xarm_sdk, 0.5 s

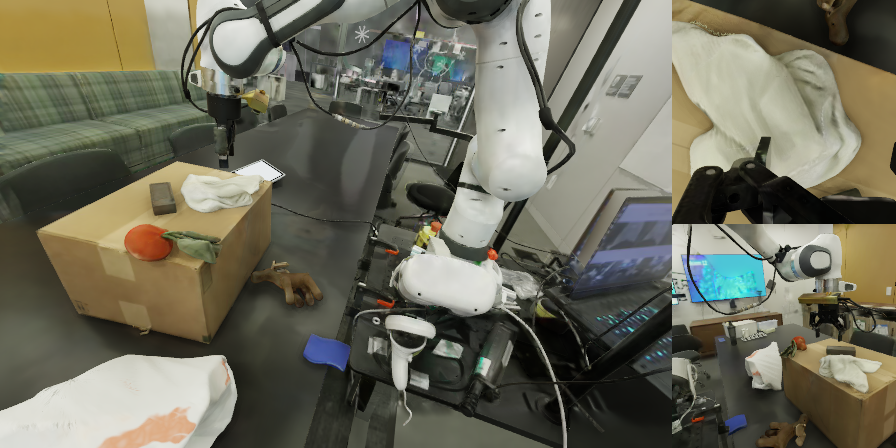R 639 53 387, 0 0 -100, -44 90 0, 88. Camera 205 647 678, 16 -83 -53, -95 -28 16
arm.set_servo_cartesian([638.5, 53.1, 387.3, 179.9, 0.3, -154.0])
arm.set_gripper_position(850)

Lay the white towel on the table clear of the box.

arm.set_servo_cartesian([669.8, 45.0, 385.9, 179.8, -0.1, -151.1])
